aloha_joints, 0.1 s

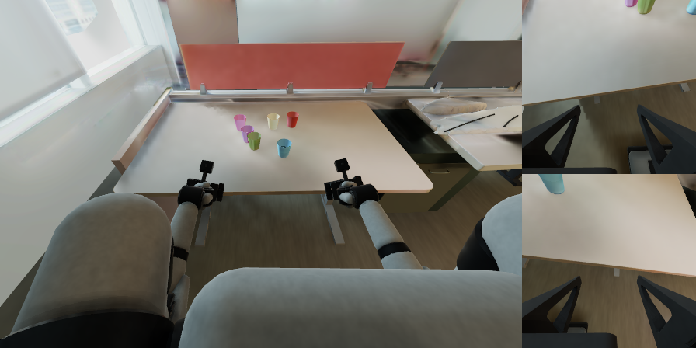R joints 6 16 -4 -102 -1 44 -1, 589 -249 97, 74 -8 -67, 9 -97 22, 89. L joints 8 18 2 -105 3 46 -6, 574 279 97, 72 4 -69, -8 -99 -14, 89. Torso joints 720. Base. Camera 62 59 706, 70 1 -72, 1 -100 -1
[0.145, 0.321, 0.029, -1.838, 0.051, 0.798, -0.106, 0.99, 0.102, 0.272, -0.064, -1.773, -0.014, 0.764, -0.016, 0.99, 0.720, 0.000, 0.000, 0.000]

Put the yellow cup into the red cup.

[0.163, 0.499, 0.146, -1.980, 0.164, 0.958, -0.298, 0.99, 0.099, 0.335, -0.159, -1.866, -0.007, 0.852, -0.099, 0.99, 0.720, 0.000, 0.000, 0.000]
